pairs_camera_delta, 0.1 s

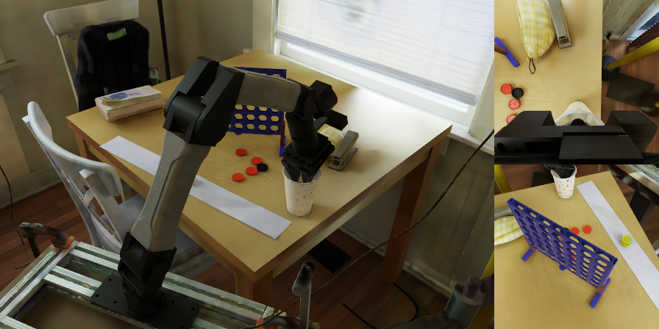R 126 43 1043, 25 62 75, 70 41 -58, 27. Camera 726, 0 -81 -59

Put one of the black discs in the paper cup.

position x=+1 y=-3 z=+0 rotation rx=+0.6 ry=+0.2 rz=-0.3 grip=-13
